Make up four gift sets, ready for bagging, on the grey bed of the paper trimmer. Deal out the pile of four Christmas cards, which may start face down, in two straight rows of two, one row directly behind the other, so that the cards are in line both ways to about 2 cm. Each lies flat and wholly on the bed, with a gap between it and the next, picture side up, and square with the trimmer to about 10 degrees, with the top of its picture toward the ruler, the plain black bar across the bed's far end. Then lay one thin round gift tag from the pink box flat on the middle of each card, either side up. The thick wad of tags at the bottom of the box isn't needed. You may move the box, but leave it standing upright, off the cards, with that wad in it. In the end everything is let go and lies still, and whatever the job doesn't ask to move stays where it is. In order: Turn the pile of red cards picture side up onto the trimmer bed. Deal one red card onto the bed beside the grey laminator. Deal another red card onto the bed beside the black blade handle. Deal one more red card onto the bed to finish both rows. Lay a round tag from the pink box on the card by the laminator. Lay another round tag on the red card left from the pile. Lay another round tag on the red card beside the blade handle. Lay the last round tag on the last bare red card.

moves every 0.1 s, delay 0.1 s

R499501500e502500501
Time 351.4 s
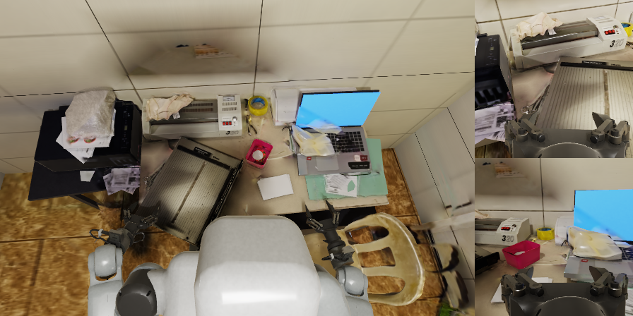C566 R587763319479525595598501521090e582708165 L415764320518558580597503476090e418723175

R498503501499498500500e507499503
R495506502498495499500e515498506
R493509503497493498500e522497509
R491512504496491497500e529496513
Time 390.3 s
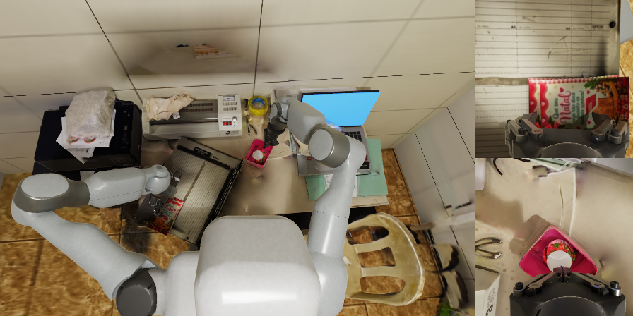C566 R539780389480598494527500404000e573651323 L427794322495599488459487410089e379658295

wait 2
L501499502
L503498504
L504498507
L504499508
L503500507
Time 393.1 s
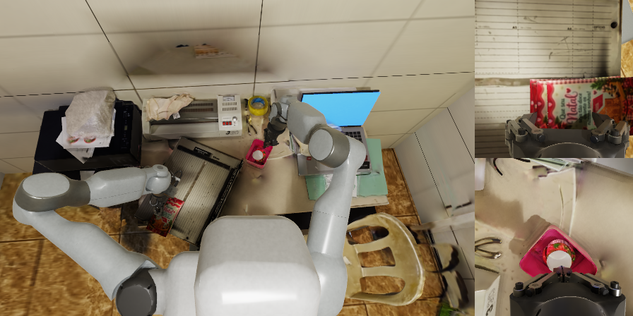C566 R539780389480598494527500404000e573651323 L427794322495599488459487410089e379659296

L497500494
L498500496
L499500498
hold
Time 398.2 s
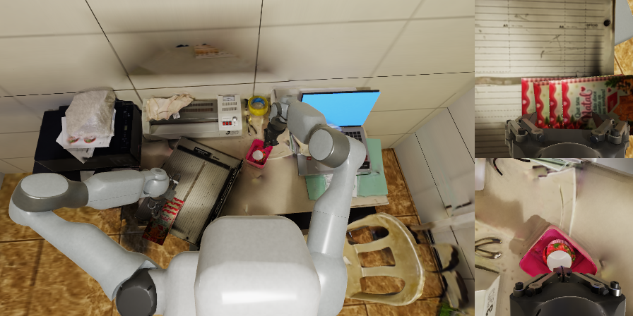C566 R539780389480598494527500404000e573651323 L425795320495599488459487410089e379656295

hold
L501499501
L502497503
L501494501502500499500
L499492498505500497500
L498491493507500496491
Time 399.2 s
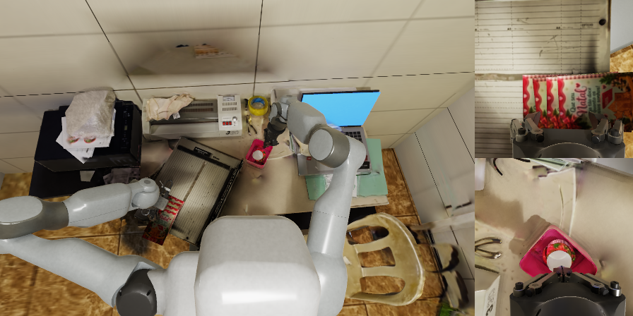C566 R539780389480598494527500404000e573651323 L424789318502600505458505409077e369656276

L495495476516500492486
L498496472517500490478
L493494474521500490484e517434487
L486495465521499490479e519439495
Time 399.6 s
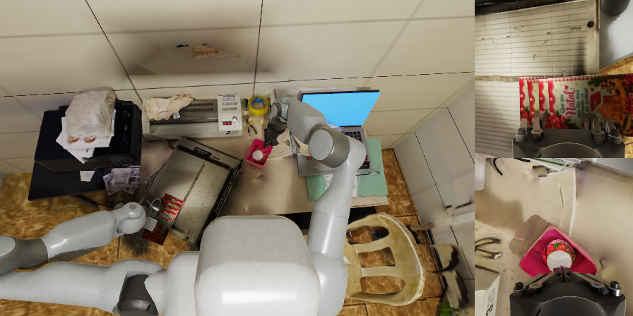C566 R539780389480598494527500404000e573651323 L422788313511597523458526413058e362657254

L483497460520498491486e514461498
L483500458519498491489e506487501
L483504458517498492495
L481509459515499493500
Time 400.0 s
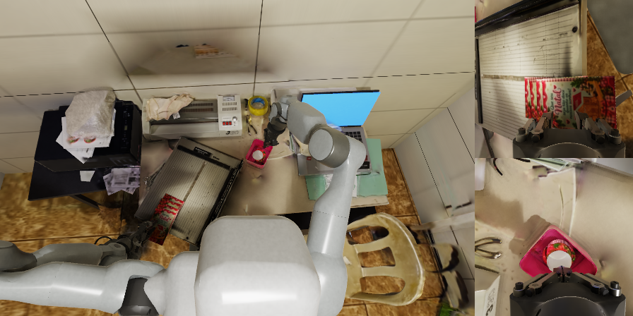C566 R539780389480598494527500404000e573651323 L418785301526579555466561428036e367643253

L482510462515499493500
L481511465513499495500
L484511469512500496500
L488509478509500497500
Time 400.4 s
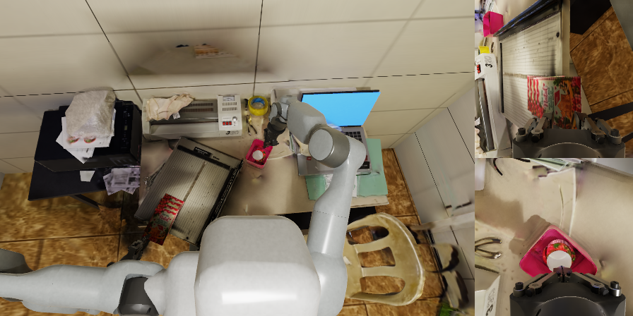C566 R539780389480598494527500404000e573651323 L412786288534561572475580445035e362656251

L490508483506500498500
L494503492503500499500
L497503495
hold
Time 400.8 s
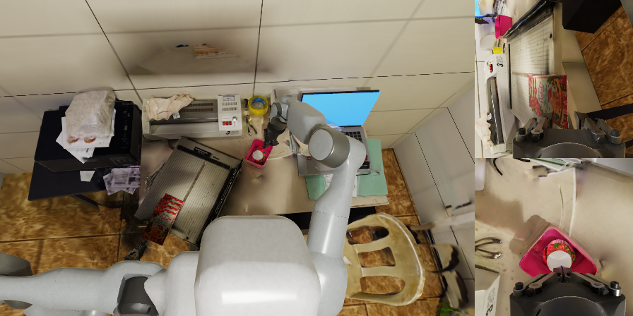C566 R539780389480598494527500404000e573651323 L409788283536554576478584451035e360665249

hold
L504504504500498500500
L509508508500495500500
L514509512500494500500
L514508512500494500500
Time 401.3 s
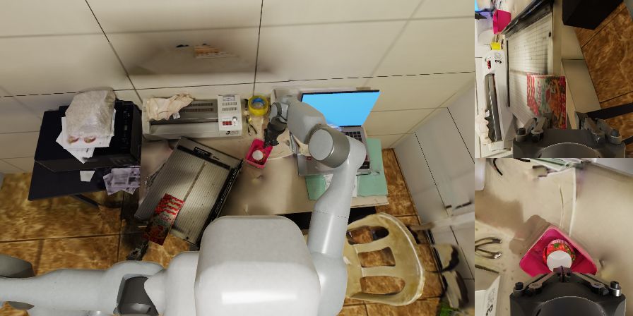C566 R539780389480598494527500404000e573651323 L411791285532554578479584450035e360667248

L510507513500497499500
L507507513
L502504509501500500465
L501501504501500500465
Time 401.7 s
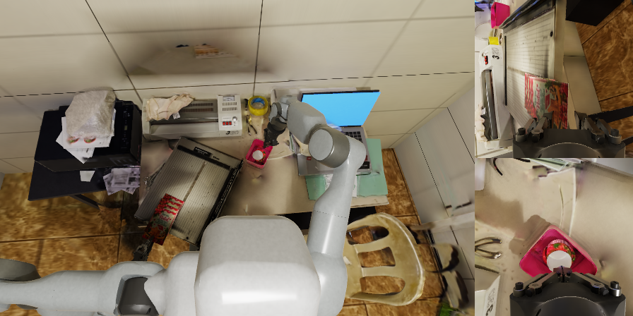C566 R539780389480598494527500404000e573651323 L415794289529554579482584449029e360671246

L500500501500500500478
L499501500500500500492
L499501500500500500492
L499502500500500501492
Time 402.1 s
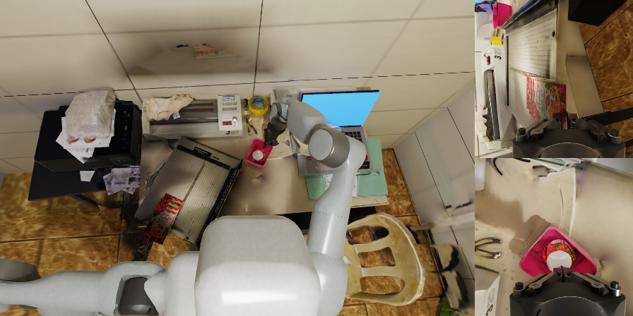C566 R539780389480598494527500404000e573651323 L415793290530553579482585450009e360672246

L499490500
L500478500
L502467504
L505462508500499499494
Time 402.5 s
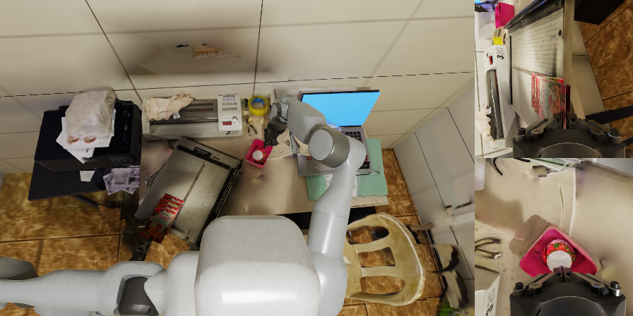C566 R539780389480598494527500404000e573651323 L415788290529554579481584450006e360666248

L506457511
L507455513
L506472508
L505490503
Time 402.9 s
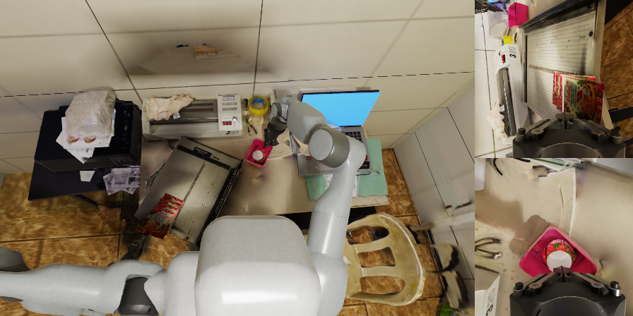C566 R539780389480598494527500404000e573651323 L416772294528554579482584449001e364650253

L501498501
L501498501
L501498501
L500498501
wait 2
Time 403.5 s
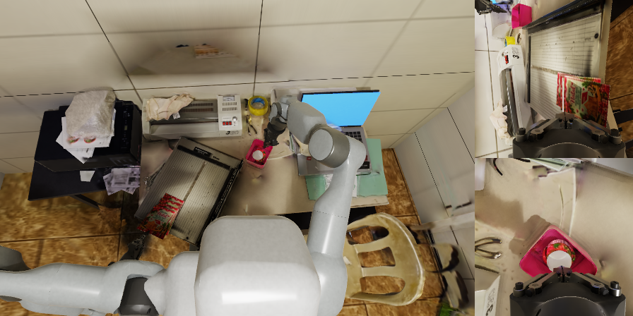C566 R539780389480598494527500404000e573651323 L417771294529554579482584449001e365649253

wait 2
L504500510500501500500
L508500520
L515499537500502500500
L519499547
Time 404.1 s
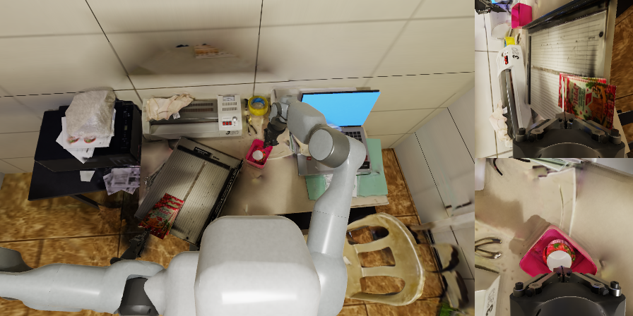C566 R539780389480598494527500404000e573651323 L419772300529555578481584448001e365649252

L522497555502503499500
L523497556502503499500
L521497557502503500500
L522497557502503500500
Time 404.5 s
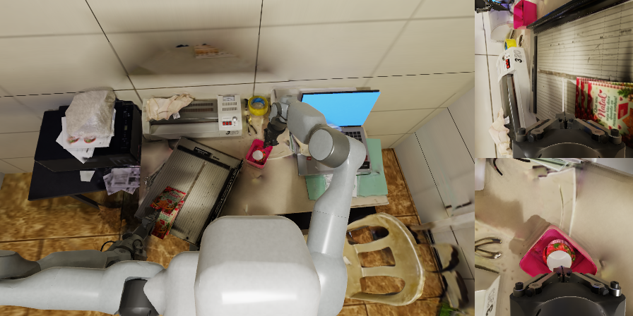C566 R539780389480598494527500404000e573651323 L426772317532555577480583448001e363652249

L520497555502502500500
L519496554502502500500
L515499545
L511502538502501500500
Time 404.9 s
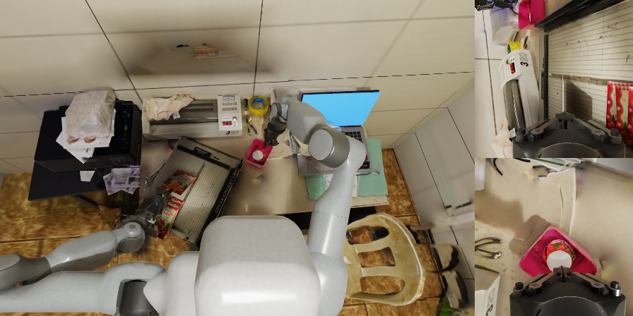C566 R539780389480598494527500404000e573651323 L437773340535555576478583450001e360670245

L506510525
L502514517
L498522504
L496525496
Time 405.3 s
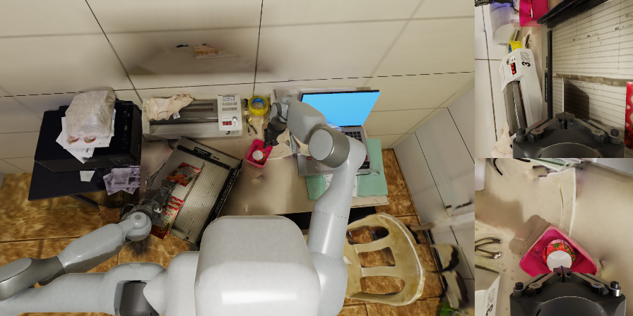C566 R539780389480598494527500404000e573651323 L440777349536554577478584451001e360686243

L494531490
L493533488
L493530489
L494528490
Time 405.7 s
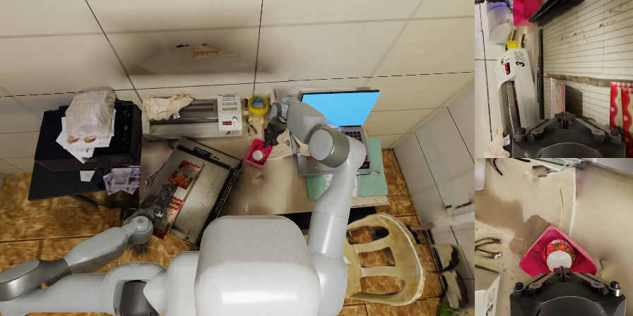C566 R539780389480598494527500404000e573651323 L439785348536552577478585453004e361692242

L496519493498500501519e502511494
L496511495498500500518e501505494
L498503499499500500513
hold
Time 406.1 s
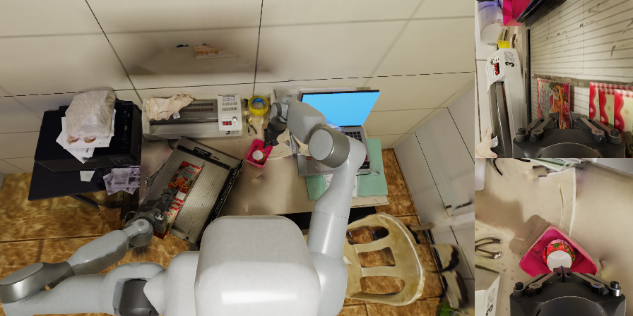C566 R539780389480598494527500404000e573651323 L438791345536554576478584451020e362695240

hold
hold
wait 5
L496499492
L493498484
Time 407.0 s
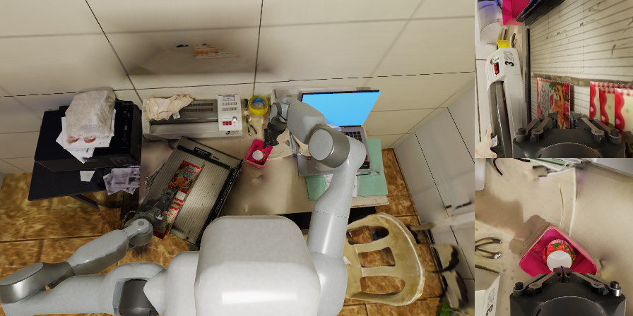C566 R539780389480598494527500404000e573651323 L438791345536554576478584451021e361694240

L490497476
L490497472
L487490466499502499500
L484484462498505497500
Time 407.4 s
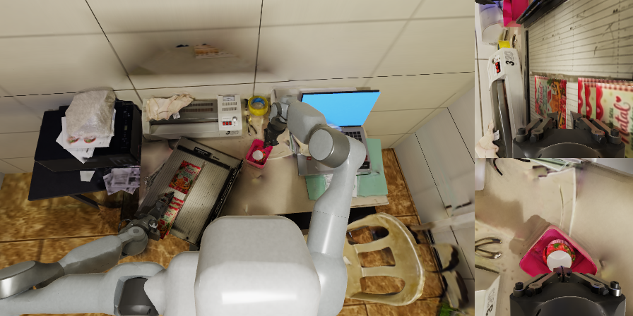C566 R539780389480598494527500404000e573651323 L433789336536553577478585452021e360682243

L480489454497507497500
L476496449497507496500
L472502445496508496508
L469504446496508497508
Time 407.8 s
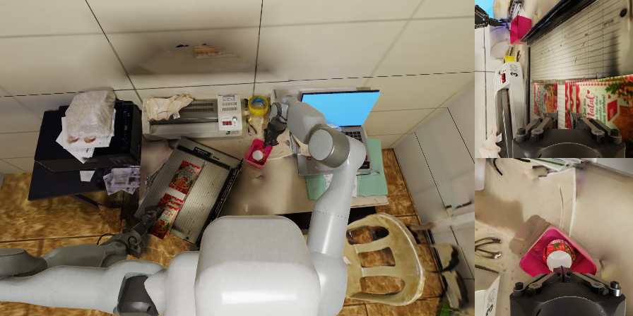C566 R539780389480598494527500404000e573651323 L425783318548552571479585452022e361661251

L470505449497507497509
L472506452497506497505e503496514
L476508459497505498505e501503510
L480510465498504499500
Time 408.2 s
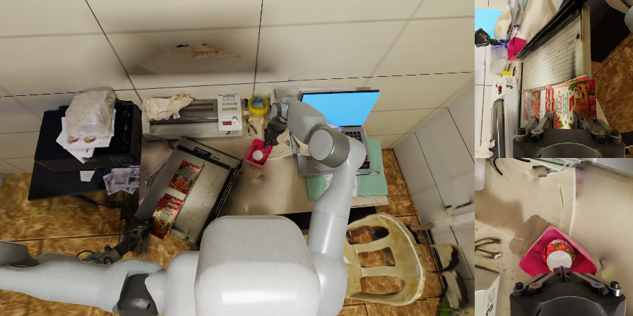C566 R539780389480598494527500404000e573651323 L415784299558551564478585452031e363657256

L485512474
L489514480
L494507491
L497502497
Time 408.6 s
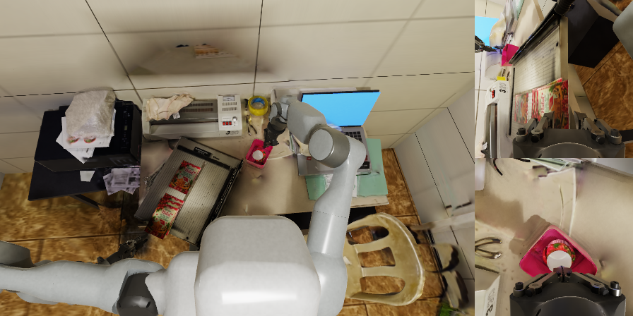C566 R539780389480598494527500404000e573651323 L409789289560551562478584451033e362660256

hold
hold
L505503504
L511507508500498500500
L516507512
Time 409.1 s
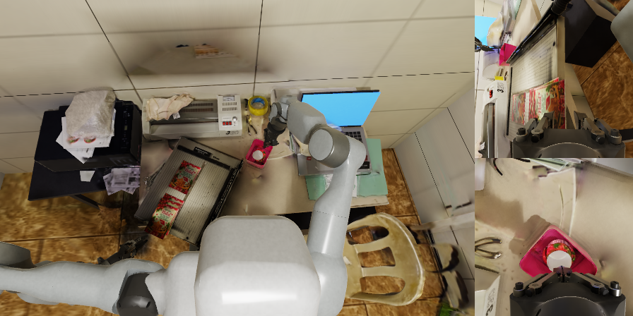C566 R539780389480598494527500404000e573651323 L410790290559552562477584451033e362662255

L516507512500497499500
L512506513
L511506511
L505503508501500500467
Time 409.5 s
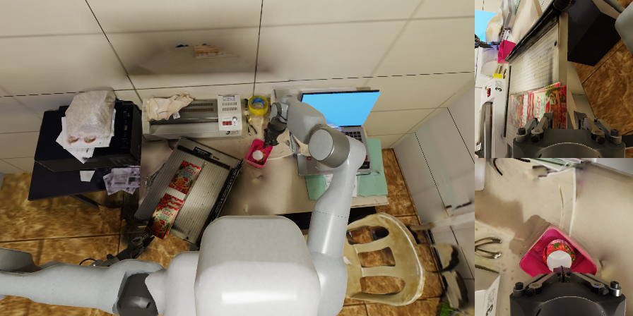C566 R539780389480598494527500404000e573651323 L416794294557552563479584450033e361665252

L502500503501500500467
L500500501500500500478
L500500501500500500493
L500500500500500500493
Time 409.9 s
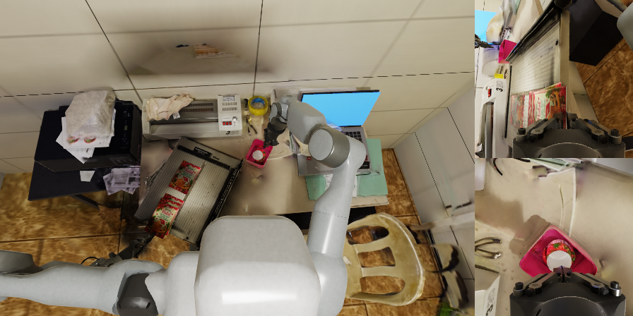C566 R539780389480598494527500404000e573651323 L417794295558551564480584450008e361666252

L500501500500500500493
L500489501
L500477501
L502467504
L505463507499500500495
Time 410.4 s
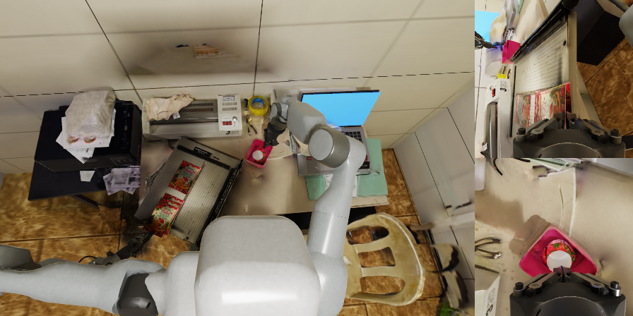C566 R539780389480598494527500404000e573651323 L416788296557551564479584451005e362660255

L507458510
L508455511
L506473506
L503491502e504494508
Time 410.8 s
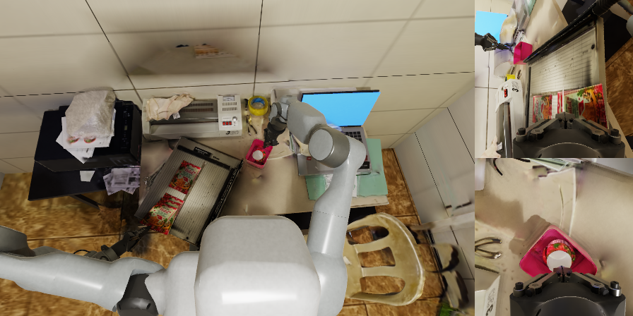C566 R539780389480598494527500404000e573651323 L418772300557552563478584450001e368644263

Le501501505
hold
hold
hold
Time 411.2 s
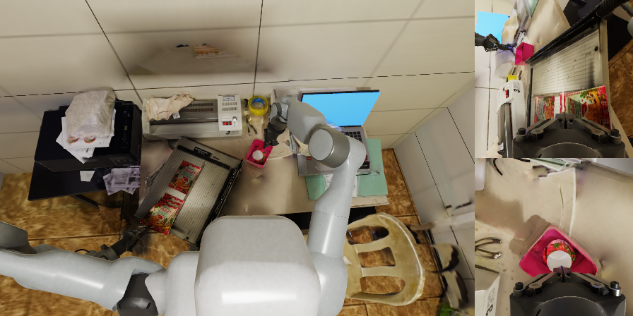C566 R539780389480598494527500404000e573651323 L419771300557552563479584450001e369643265

L509499508
L517500514
L532499524
L541499531
L548497535501501498500
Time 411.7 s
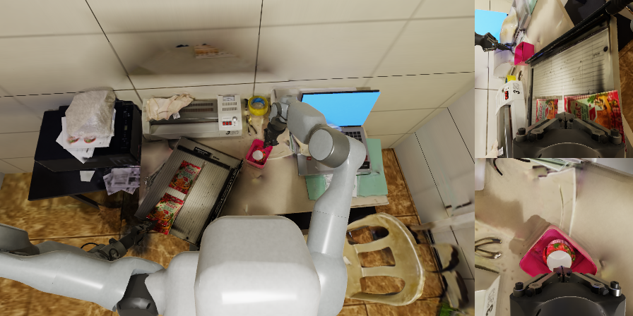C566 R539780389480598494527500404000e573651323 L427772307557553563478583449001e368644264

L549497536501502499500
L549497538
L549496538
L547496536502501498500
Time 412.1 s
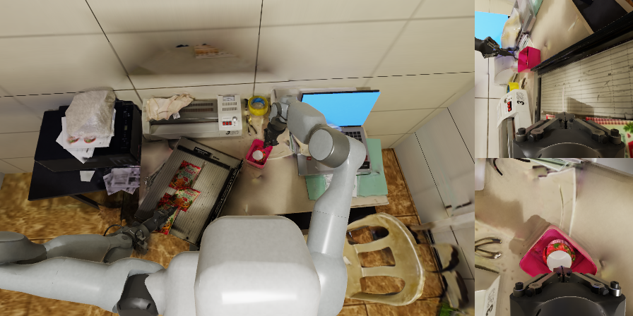C566 R539780389480598494527500404000e573651323 L446773321557554562477583449001e364656257

L545495535
L537498531
L530499527
L519507520
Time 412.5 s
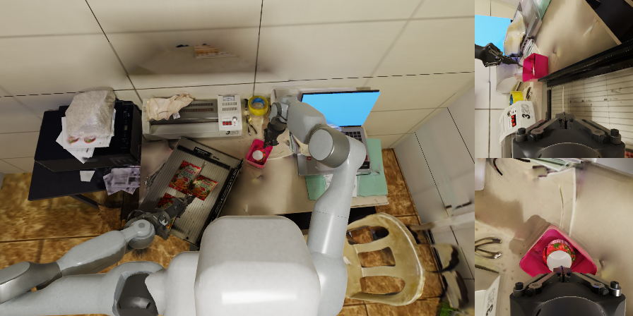C566 R539780389480598494527500404000e573651323 L464773332559553561477584450001e361686239

L513513513e517552482
L504523501e512531487
L498526494
L495530490
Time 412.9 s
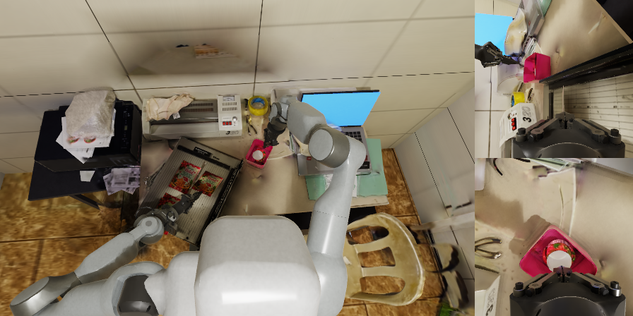C566 R539780389480598494527500404000e573651323 L469778336559550563478585452001e366707230

L494534488
L494531490497501501499
L495528491497500501498
L496518494498500501519
